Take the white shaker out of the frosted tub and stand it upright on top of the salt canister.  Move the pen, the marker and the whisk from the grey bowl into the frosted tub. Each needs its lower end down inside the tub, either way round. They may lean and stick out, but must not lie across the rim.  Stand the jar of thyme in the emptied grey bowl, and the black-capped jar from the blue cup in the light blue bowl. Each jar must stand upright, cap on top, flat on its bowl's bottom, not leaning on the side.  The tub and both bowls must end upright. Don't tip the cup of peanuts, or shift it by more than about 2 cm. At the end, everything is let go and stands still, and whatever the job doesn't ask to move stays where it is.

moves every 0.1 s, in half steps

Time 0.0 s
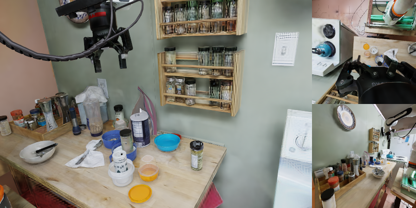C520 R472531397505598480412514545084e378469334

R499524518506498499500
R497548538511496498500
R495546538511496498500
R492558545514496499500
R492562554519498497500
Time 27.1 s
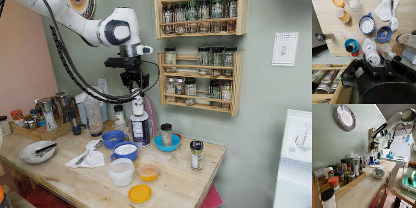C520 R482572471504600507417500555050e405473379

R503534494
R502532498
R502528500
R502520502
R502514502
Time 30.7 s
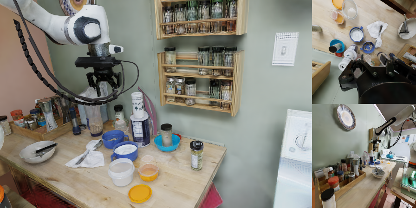C520 R449569463497600508401496517064e396467358

R446516494503460492500
R440516493505456493500
R430518494505448493500
R422520492505446493500
R418518493505444493500
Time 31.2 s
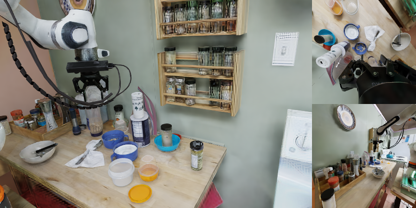C520 R435572461495600507401496487064e394467353

R420518494507444493500
R422518494507442495500
R424518495507442495500
R424518495507442495500
R421518496507444495500
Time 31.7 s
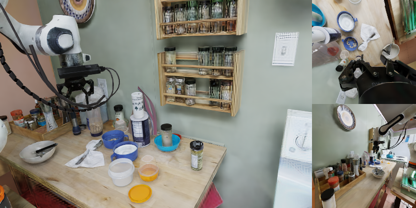C520 R418576459493600506412496452064e393466348

R419518498507444497500
R417518497507444497500
R415520499507444497500
R414522501508444499500
R413526501508444499500
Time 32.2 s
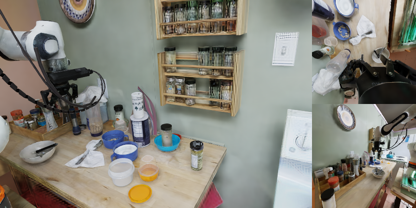C520 R402580456492600503435497424064e393467346

R411530500508444499500
R436522505508462501500
R438530505508462501500
R438538507508460501500
R450534509506466501500
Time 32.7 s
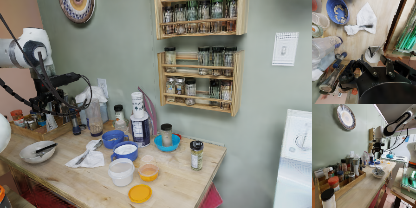C520 R389585454491600502460498409064e393467346

R448550509506466501500
R453562512506464501500
R459566515504466501500
R465568514504474501500
R474562518504482501500
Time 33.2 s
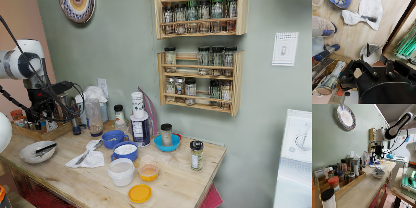C520 R381594453490599500479498402064e392466351

R480554519504486501500
R484546520504490501500
R486538520504492499500
R488532520504494499500
R489528518504494501500
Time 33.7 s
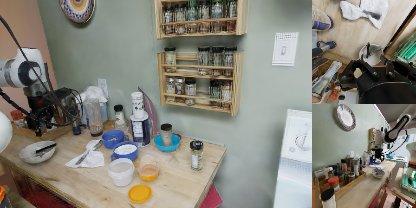C520 R379601453490599499486498401064e391467357

R489526518506496501500
R489526518506496501500
R491526517506496499500
R491520517
R493516517
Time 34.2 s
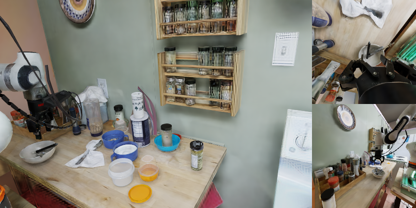C520 R378604453490599499488498401064e390467360

R495510517
R497508518
R497506518
R497506518
R496506513
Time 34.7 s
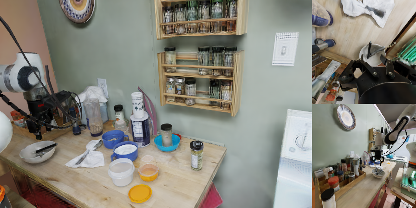C520 R377605454490600501489500401064e390467361

R498506510
R499504506
R501500504
R501498504
R501496504
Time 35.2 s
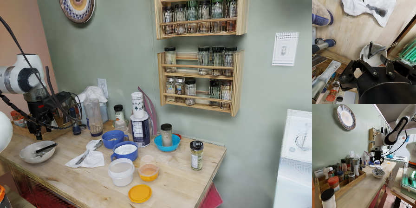C520 R377606455490599502488500401064e390467362

R502496502
hold
hold
hold
hold
R494528499498506502464
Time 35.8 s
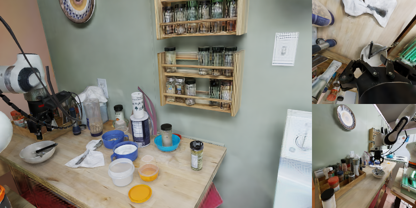C520 R377606455490599502488501401062e389467363

R490556500498512502464
R491574503498512500467
R496586501498510498477
R498576500498506498487
R500562500
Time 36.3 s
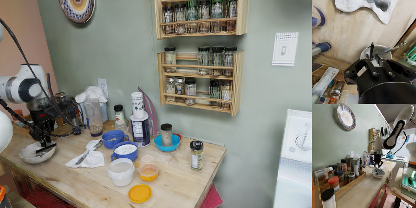C520 R376617455489599501482499402028e387469372

R498542502
R497530506
R495516507
R495508505
R495504505
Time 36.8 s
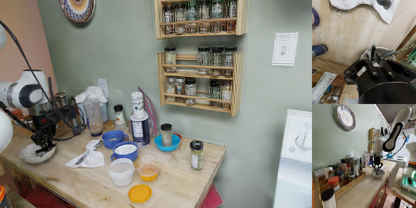C520 R377621455490599500482498402028e385471377

R495502503
R495502503502500500472
R496502501502500500472
R498502502502500500475
R500502500502500500485
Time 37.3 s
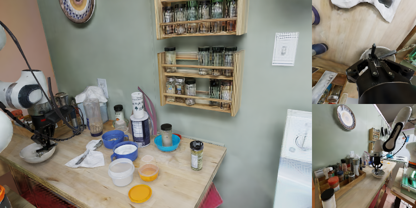C520 R376621456489599501482499402011e385471377

R502502498502500500489
R504502499500500500489
R505474497500500500489
R505446497
R512406492498504498490
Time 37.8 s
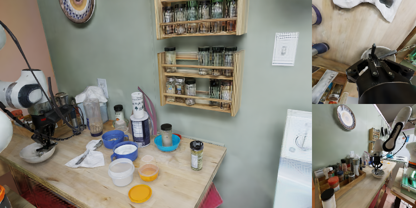C520 R376620456489599502482500402011e386470375

R519370485497508495490
R551360464493518493490
R581366445492524488490
R599398432490528486490
R602430427491530484490
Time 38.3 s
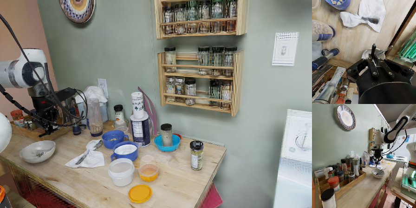C520 R386601453493600500473498404011e391467357

R599454424491530484490
R567472441492522488490
R567480443492522488490
R571484442492524486490
R587484436491526484490
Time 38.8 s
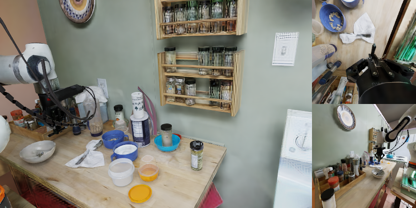C520 R399597445499600496461496408011e392466348

R568484447492522488490
R571482446492522488490
R575482442492524486490
R587482436491528484490
R568484447492522486490
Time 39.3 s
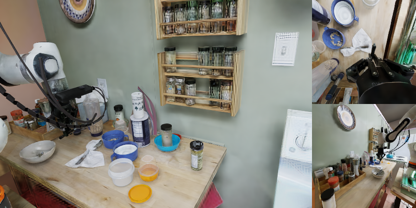C520 R412597438504600492450495413011e392467345

R571484446492524486490
R573484444493526484490
R586484438491528482490
R568484447492522486490
R571484446492522486490
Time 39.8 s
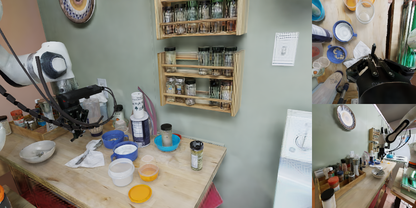C520 R425597431508599488440495420011e391467343

R573484444492524486490
R586482438491528484490
R568484449492522486490
R570482448492522486490
R575482446493522484490
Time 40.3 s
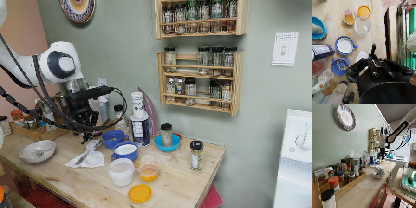C520 R437596424512598483431496428011e391467342

R583480444491524484490
R572480452492522486490
R565482457492520488490
R557482463492516488490
R553484465492514488490
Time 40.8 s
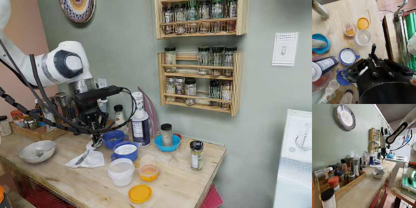C520 R447596418514597480425498434011e391467342

R550486468492514488490
R546488472494512491490
R541488475494512491490
R537488476494512491490
R534488478494510491490
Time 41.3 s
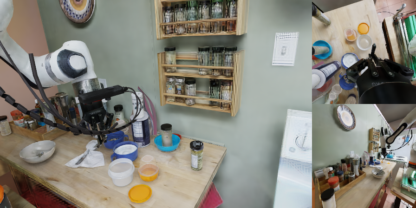C520 R452595415515597479422499437011e391467342

R534488478494510491490
R534488478493510493490
R530488481493510493490
R525488484493508493490
R521490485493506493490
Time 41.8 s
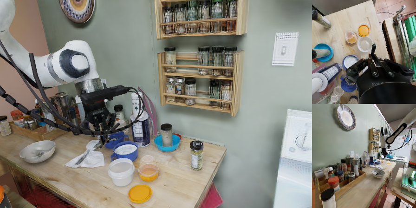C520 R454595414516596478421499439011e391467343

R519490485493506493490
R519490485493506493490
R517488487493506493490
R514490488495506495490
R507492493
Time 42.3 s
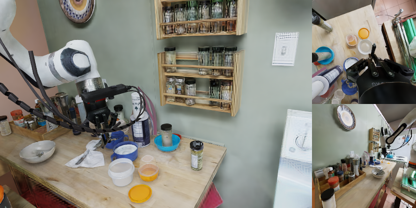C520 R456594412518595476420499440011e391467343

R502496498
hold
R495500503
R496502501
hold
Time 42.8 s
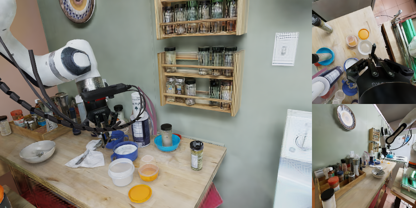C520 R456594412518595475419499441011e391467343

hold
hold
R523504486495500495490
R544506469488498490490
R565518457478500484490
R576530449475500481490
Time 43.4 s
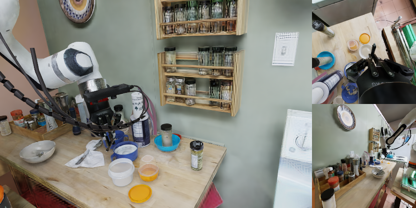C520 R462594407523592469420500440011e393467345

R569534455475502483490
R550558470482502489490
R531578487489502494490
R516568499494500497490
R511568504
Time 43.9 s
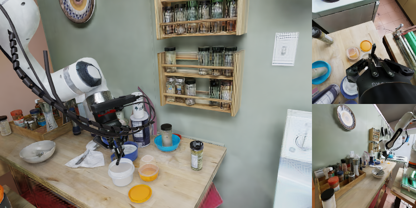C520 R469604402529586459419499441011e398467357

R509562506
R509556508
R507550505
R505542505
R505534507
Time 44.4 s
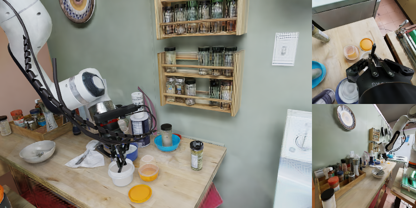C520 R469612402529586458420498441011e402469365

R505524507
R505516507
R503510505506500501514
R503506505506500501513
R502506502504500501513
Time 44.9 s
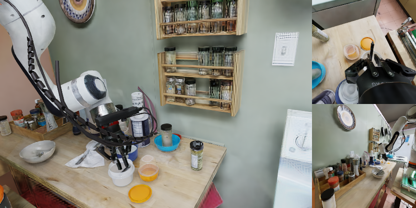C520 R470614402529586459419499441022e403469367

R500504502502500500505
R496504501
R494502501
R491472505
R488444508
